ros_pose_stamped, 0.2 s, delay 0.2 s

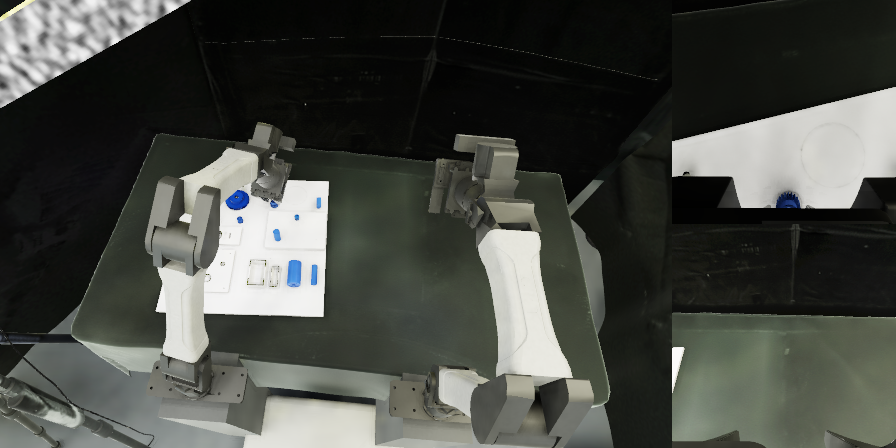R 343 -245 241, 76 1 -65, 0 -100 -1, 73. L 453 161 31, 41 -8 -91, -19 -98 0, 30. Camera -118 -25 899, 51 2 -86, 7 -100 3
right_pose: {position: {x: 0.3434, y: -0.2453, z: 0.2415}, orientation: {x: -0.909, y: 0.004, z: -0.417, w: 0.006}}
right_gripper: {position: 0.0734}
left_pose: {position: {x: 0.4526, y: 0.1610, z: 0.0315}, orientation: {x: 0.972, y: -0.093, z: 0.214, w: 0.023}}
left_gripper: {position: 0.0298}

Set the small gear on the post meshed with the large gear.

right_pose: {position: {x: 0.3433, y: -0.2453, z: 0.2412}, orientation: {x: -0.909, y: 0.004, z: -0.417, w: 0.006}}
left_pose: {position: {x: 0.4533, y: 0.1610, z: 0.0333}, orientation: {x: 0.972, y: -0.094, z: 0.215, w: 0.018}}
left_gripper: {position: 0.0000}
